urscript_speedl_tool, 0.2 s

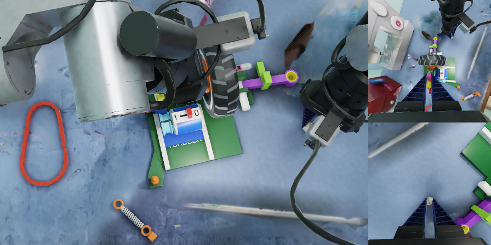R 275 845 226, -19 95 -26, -83 -1 56, 17. L 38 603 262, 41 85 34, 26 25 -93, 13. Camera 858, 2 96 27, 100 -3 0

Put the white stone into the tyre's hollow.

speedl(in_tool([0.017, 0.001, -0.045, 0.01, 0.01, 0.00]), a=5) # right
rq_move(255) # right
speedl(in_tool([0.000, 0.000, 0.000, 0.00, 0.00, 0.00]), a=5) # left
rq_move(255) # left
